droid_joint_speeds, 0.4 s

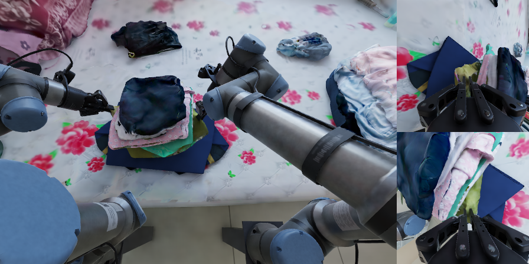R joints -59 -96 -109 -61 118 -2, 443 -49 199, -20 43 -88, 50 -73 -46, 9. L joints -52 -84 -124 -67 55 13, 476 315 193, 31 -49 -82, 33 -75 58, 10. Camera 75 -22 762, 47 -3 -88, 0 -100 4

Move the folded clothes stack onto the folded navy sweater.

[0.05, -0.02, -0.09, 0.14, 0.00, 0.05, 1.00, 0.06, -0.02, -0.08, 0.07, 0.01, 0.08, 1.00]
